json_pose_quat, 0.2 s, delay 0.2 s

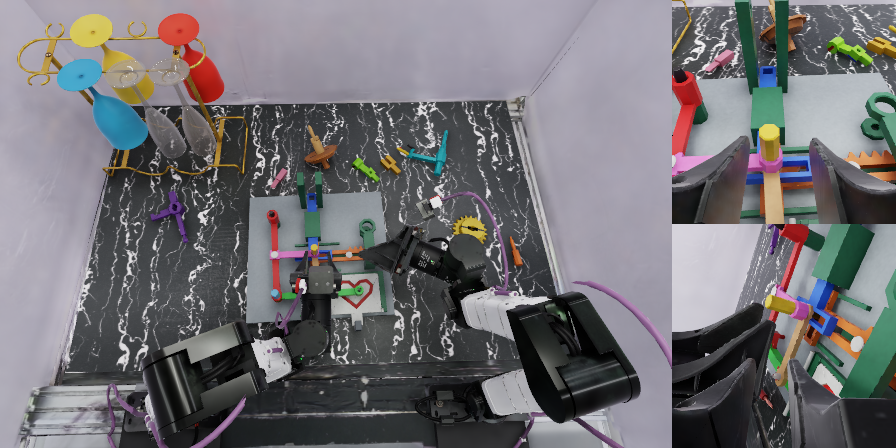R 295 -84 121, 48 87 -13, 35 -33 -88, 24. L 291 20 107, 100 -2 3, -2 -100 0, 44. Camera 73 -3 839, 37 -2 -93, -2 -100 1
{"right": {"position": [0.295, -0.084, 0.121], "rotation": [0.579, -0.753, 0.008, -0.312], "gripper": 0.024}, "left": {"position": [0.291, 0.020, 0.107], "rotation": [0.007, 0.697, -0.004, 0.717], "gripper": 0.044}}

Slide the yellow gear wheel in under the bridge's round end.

{"right": {"rotation": [0.579, -0.753, 0.007, -0.313]}, "left": {"position": [0.289, 0.026, 0.116], "rotation": [0.012, 0.693, 0.001, 0.720]}}
